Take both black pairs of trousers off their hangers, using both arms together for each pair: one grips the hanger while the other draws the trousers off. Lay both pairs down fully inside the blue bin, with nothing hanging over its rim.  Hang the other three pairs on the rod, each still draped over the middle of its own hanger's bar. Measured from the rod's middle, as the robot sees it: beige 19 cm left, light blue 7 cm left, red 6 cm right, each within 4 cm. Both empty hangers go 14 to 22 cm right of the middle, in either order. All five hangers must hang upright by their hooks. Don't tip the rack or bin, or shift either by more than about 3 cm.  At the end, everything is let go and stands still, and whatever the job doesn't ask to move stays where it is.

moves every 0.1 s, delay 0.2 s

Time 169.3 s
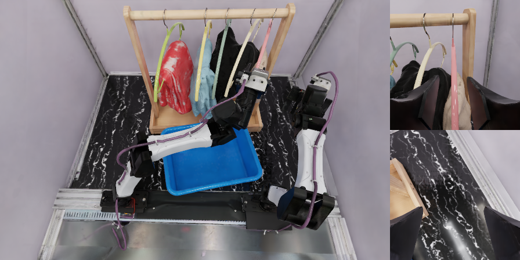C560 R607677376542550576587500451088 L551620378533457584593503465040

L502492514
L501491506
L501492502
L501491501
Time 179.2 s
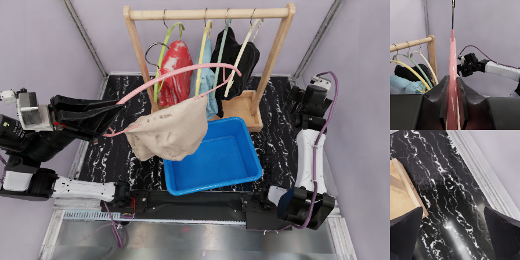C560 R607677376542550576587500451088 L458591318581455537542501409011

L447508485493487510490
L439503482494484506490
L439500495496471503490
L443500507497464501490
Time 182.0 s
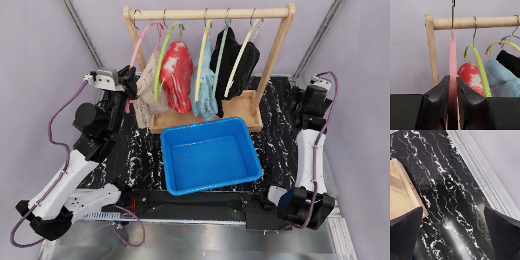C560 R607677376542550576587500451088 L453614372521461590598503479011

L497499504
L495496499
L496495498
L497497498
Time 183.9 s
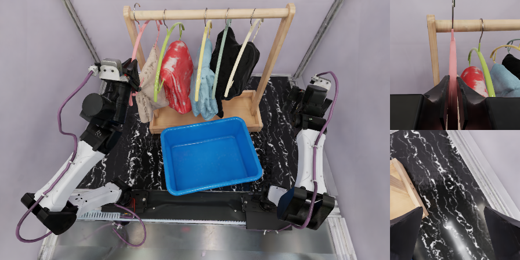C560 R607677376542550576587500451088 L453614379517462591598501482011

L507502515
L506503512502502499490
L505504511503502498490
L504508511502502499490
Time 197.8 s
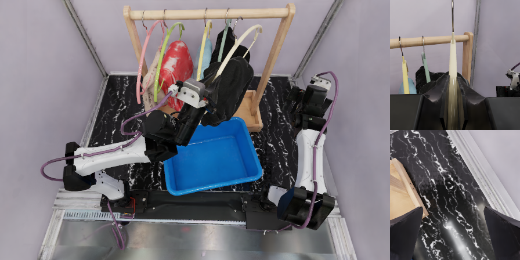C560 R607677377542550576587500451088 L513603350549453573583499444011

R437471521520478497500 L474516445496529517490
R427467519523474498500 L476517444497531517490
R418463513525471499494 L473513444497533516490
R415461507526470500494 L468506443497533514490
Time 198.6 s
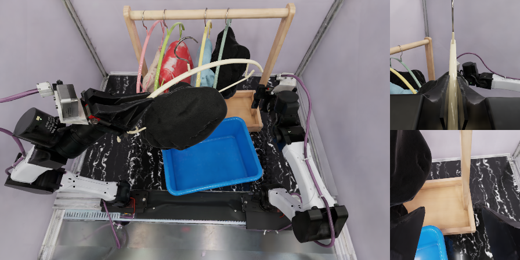C560 R563663384496517598600508503080 L470585317582455534538500408011

R424458463525470507495 L487517464498524512490
R428457456525470509500 L494521469499520512490
R434457448525470511495 L491524471499519511490
R438459441524470512500 L486523471498520508490
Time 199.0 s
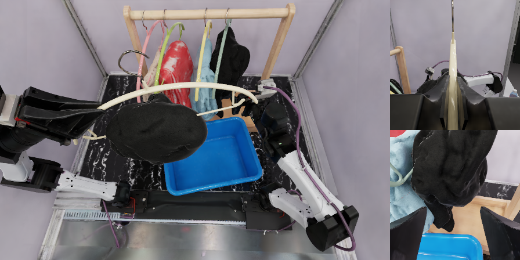C560 R541655377468498595594509532076 L456580307587453513515501401011

R446461434523470514494 L486520478498516506490
R452460429522470515500 L490516486497511504490
R462460423522470517493 L502512494497506504490
R470460419521470519500 L513511499497503505490
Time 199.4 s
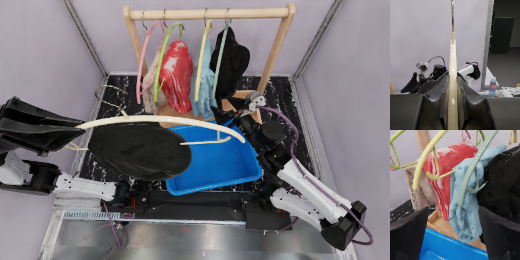C560 R517644357439472574575509566069 L445584299589454496497503400011

R481462415520470521492 L519511501497501506490
R490463413518470522495 L521511503497500506490
R500467414516470523490 L521511503497499506490
R507469416514470523493 L521510504497499506490
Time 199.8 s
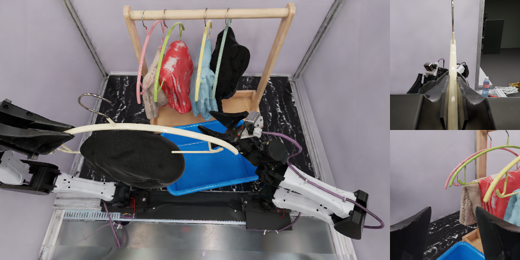C560 R507635331426449544547507588061 L443584297588453493493503400011

R511477428511474521488 L520510504497499506490
R511482439509477518492 L517508503498499505490
R503492458506484511488 L514506503498498504490
R495499473504490506492 L511504503499498503490
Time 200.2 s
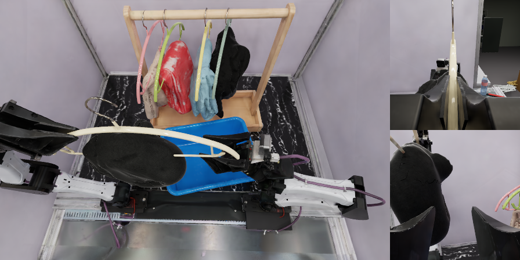C560 R507627307430430514516503599048 L445585297589456492492502400011

R493504486502495502495 L506502502
R491509493502498498500
R494509497 L497498501
R496508497 L496498500
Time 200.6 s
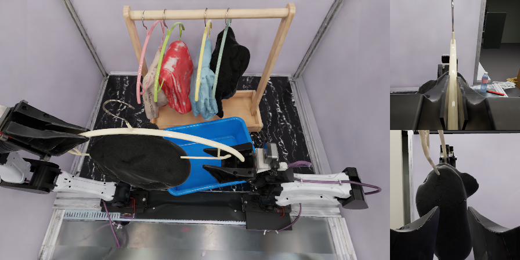C560 R506625301433426506507502600040 L449587298591459494493500400011

R497507497 L496498500
R497507497 L496498500
R497507498 L496498500
R497506498 L496498500
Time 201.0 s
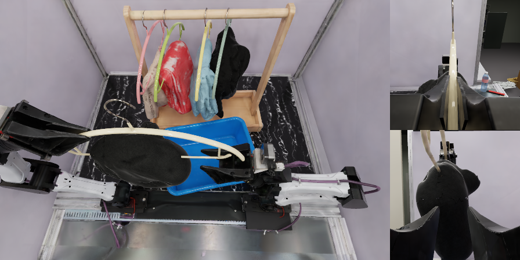C560 R506625301433426506507501600040 L449587298591459494494500400011

R497504499 L496498500
R498503499 L496498500
R498502500 L496498500
R498502500 L496498500
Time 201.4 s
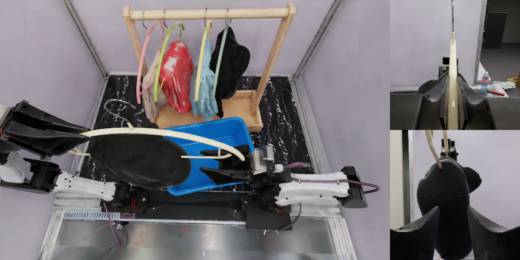C560 R505626300432427505507500600040 L449587298591459494494500400011

R498502500 L497498500
R499501500 L497498500
L497498500
L497498500
L498499500
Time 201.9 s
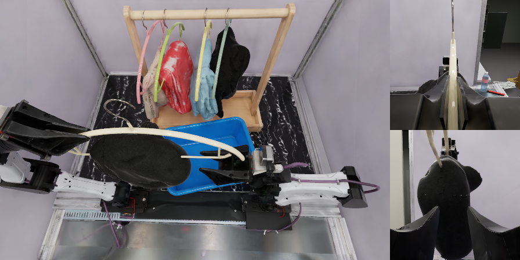C560 R505627300432427505507500600040 L449587298591459494494500400011

hold
hold
hold
hold
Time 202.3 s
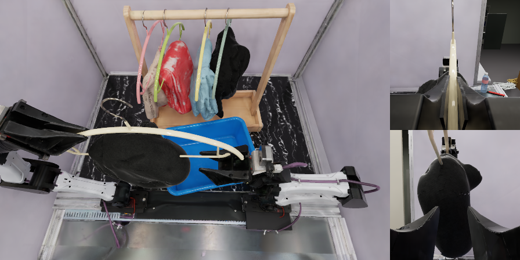C560 R505627300431427505507500600040 L448586298591458494494500400011

hold
R498496501
R495493500500501502500
R490492500
R489489499
R488487501500501503500
R492482502499501505500
R491482503499501504500
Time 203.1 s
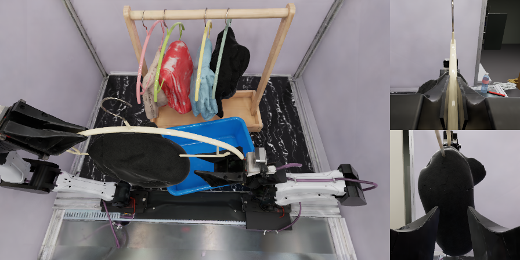C560 R499630299428431504506499600040 L448586298591458494494500400011

R489484503499501503500
R485491503499501500500
R483496503499501498500
R484499503499501496500 L503500499
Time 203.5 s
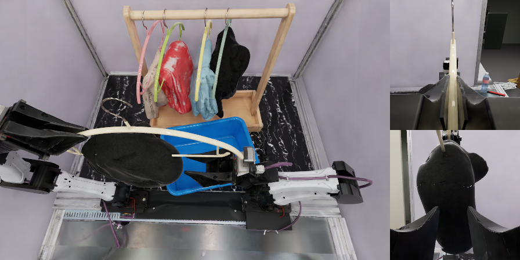C560 R495630299427432504506499600040 L447587298591458495494500400011

R484502503499501495500 L506500499
R487502503499501496500 L508501499
R488502503499501496500 L508501499
R490501503499501497460 L508501499
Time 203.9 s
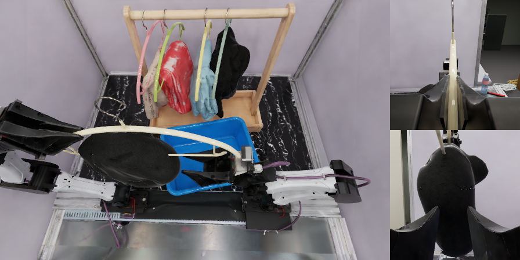C560 R494629299428431503506499600040 L446586298590457495494500400011

R490501503499501496460 L508501499
R490501503499501496474 L508500499
R490501503499501496500 L507499499
R491503503499501496500 L507499499
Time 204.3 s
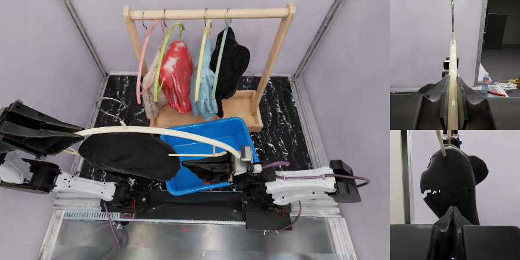C560 R493629299428431504506499600000 L446587298591458495494501400011

R491504503499501496500 L507499499
R491505503499501496500 L507499499
R491505503499501496500 L507499499
R491507503499501496500 L507499499
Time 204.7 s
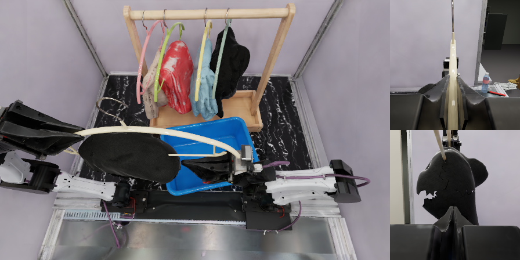C560 R493627299428430504506499600000 L446587298591458495494501400011

R491507502499501496500 L507499499
R491508502499501496500 L507499499
R492508502499501496500 L507499499
R492508502500500495500 L507499499
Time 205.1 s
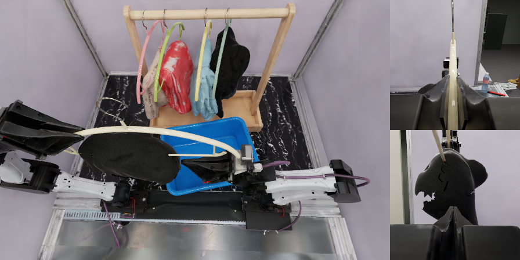C560 R493627300428430504506499600000 L446587298591458495494501400011

R492508501500500495500 L507499499
R492508501500500495500 L507499499
R491508501500500495500 L507499499
R491508501500500495500 L507499499
